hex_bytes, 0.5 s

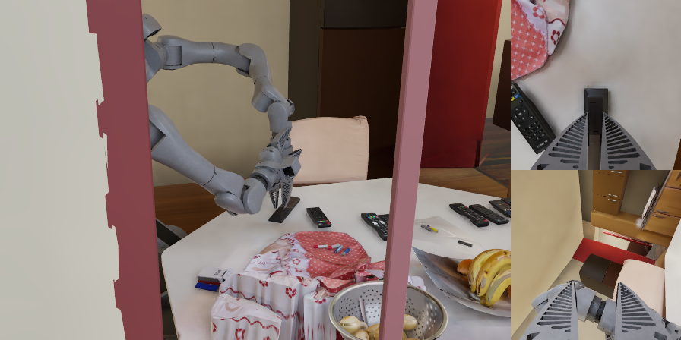R 117 526 1707, 44 -26 86, 40 92 7, 72. L 85 788 1809, 1 100 0, -93 1 37, 21. Camera 834, 0 34 94, 100 0 0

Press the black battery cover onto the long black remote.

80080080080080080061F7E27FE8457EE825836E76
